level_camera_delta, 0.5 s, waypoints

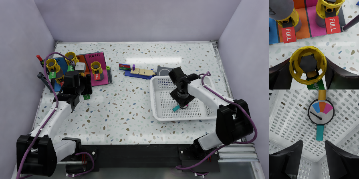R 239 891 425, 26 94 23, 59 4 -81, 43. L -265 837 490, 1 60 80, 100 -1 0, 56. Camera 967, 0 87 49, 100 0 0

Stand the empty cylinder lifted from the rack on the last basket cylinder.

R543401489508466492514 L530395538501509500487
